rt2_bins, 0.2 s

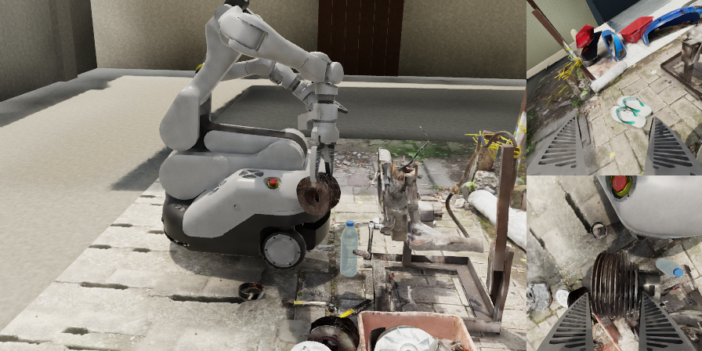R 325 -341 433, 0 -21 -98, 49 86 -18, 83. L 355 285 465, 80 3 -60, -28 -87 -41, 119. Base. Camera 439 -2047 1056, -17 92 -34, 98 18 0

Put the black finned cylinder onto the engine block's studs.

0 128 128 128 128 128 128 127 128 128 128 128 128 128 0 136 127 126
